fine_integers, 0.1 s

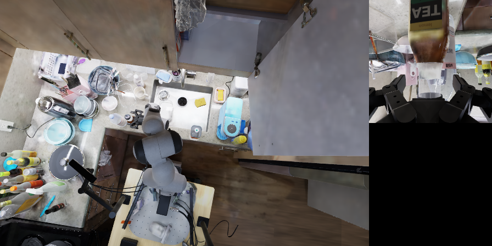R 343 375 179, 3 92 -39, -100 4 1, 77. Camera 162 -82 1532, 17 4 -99, 21 -98 0
34276,37528,17861,-14585,15246,9793,7658

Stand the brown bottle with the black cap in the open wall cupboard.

34171,37362,18324,-14586,15226,9752,7680
